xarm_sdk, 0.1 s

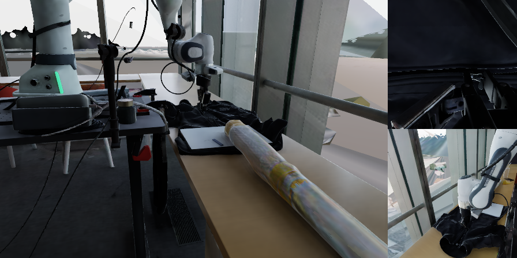R 588 142 44, 0 0 -100, 0 100 0, 20. Camera 243 -1041 357, 23 92 -32, 97 -24 1
arm.set_servo_cartesian([587.7, 142.3, 44.1, -179.8, -0.1, -180.0])
arm.set_gripper_position(195)

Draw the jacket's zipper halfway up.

arm.set_servo_cartesian([588.0, 143.8, 44.9, -180.2, 0.0, -179.6])
arm.set_gripper_position(58)
